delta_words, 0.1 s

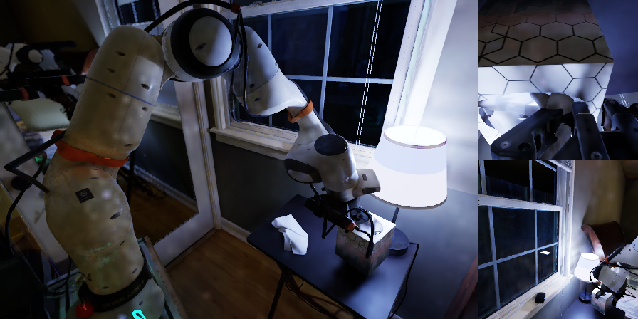R 320 544 574, 37 90 22, -54 2 84, 14. Camera 686, -3 46 89, 100 7 0

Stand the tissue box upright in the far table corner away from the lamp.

R left 19 up 17 away 3 tipaway 1 tipleft 1 close 14
